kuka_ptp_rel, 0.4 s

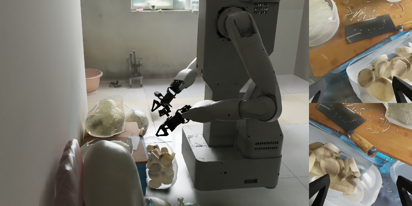R joints 22 -50 30 113 -36 -18 -12, 363 -194 122, 65 35 -67, 49 -87 1, 89. L joints -16 41 -37 -113 31 24 -17, 371 114 130, 67 -34 -66, -47 -89 -1, 89. Camera 552 1806 921, -8 -94 -34, -100 9 0

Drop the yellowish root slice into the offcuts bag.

R: GRIP(89.8)
L: PTP_REL {A1 0.11, A2 0.06, A3 0.03, A4 0.13, A5 0.10, A6 -0.07, A7 0.08}
L: GRIP(89.8)
